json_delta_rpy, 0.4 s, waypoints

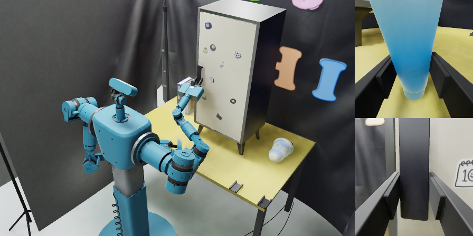R 693 67 493, 92 18 34, 19 -98 0, 30. L 489 52 46, 76 -63 -15, -64 -77 1, 38. Base. Camera -768 -1068 1454, 61 55 -56, 67 -74 0

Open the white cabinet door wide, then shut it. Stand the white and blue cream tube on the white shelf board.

{"right": {"grip": 0.33}, "left": {"position": {"x": -2.7, "y": 5.4, "z": 23.6}, "rotation": {"roll": 0.6, "pitch": 0.2, "yaw": -0.1}, "grip": 0.43}, "base": {"forward": -0.1, "left": 0.0, "turn_left": 0.0}}
